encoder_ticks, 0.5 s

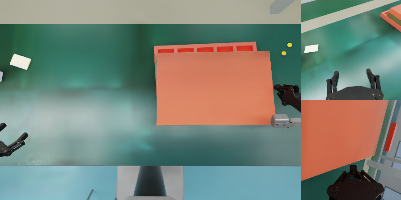R joints -18 63 0 -71 -40 -35 7, 423 -496 90, 71 30 -63, 58 24 78, 0. L joints 46 18 -60 -119 -13 28 -69, 251 436 198, 74 -30 -60, -38 -93 0, 72. Camera 293 -3 735, 11 0 -99, 1 -100 0
1841,2765,2051,1238,1594,1645,2122,0,2566,2256,1368,691,1898,2365,1263,72

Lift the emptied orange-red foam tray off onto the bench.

1835,2767,2053,1239,1596,1646,2124,0,2564,2255,1373,693,1901,2364,1265,72
